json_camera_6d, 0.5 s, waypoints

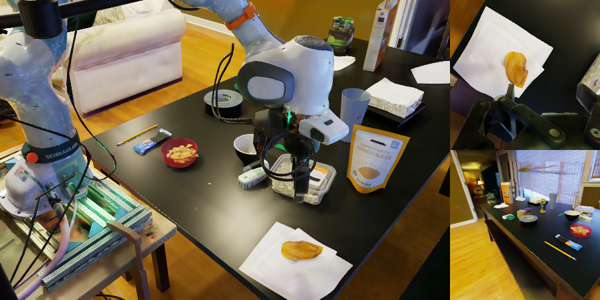R 166 90 860, 2 83 55, 10 -55 83, 87. Camera 716, 0 -82 -57
{"arm": {"position": [0.166, 0.090, 0.860], "rotation": [-0.995, -0.038, 0.093, 0.099, -0.550, 0.829], "gripper": 0.087}}

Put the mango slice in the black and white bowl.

{"arm": {"position": [0.180, 0.156, 0.844], "rotation": [-0.975, -0.127, 0.184, 0.224, -0.552, 0.803], "gripper": 0.088}}
